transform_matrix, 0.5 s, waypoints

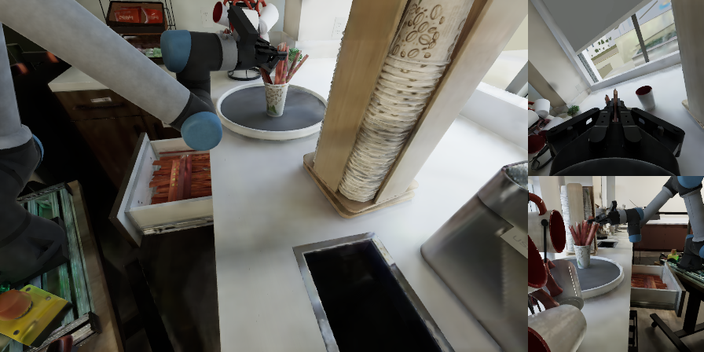R 721 -44 248, 99 -5 -14, -11 -90 -43, 5. Camera 271 -527 403, 47 56 -68, 78 -63 2
matrix: 0.100 -0.105 0.989 0.721 -0.442 -0.896 -0.051 -0.044 0.892 -0.432 -0.136 0.248; gripper: 0.005

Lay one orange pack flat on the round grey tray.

matrix: 0.099 -0.104 0.990 0.599 -0.441 -0.896 -0.050 -0.076 0.892 -0.431 -0.135 0.435; gripper: 0.000
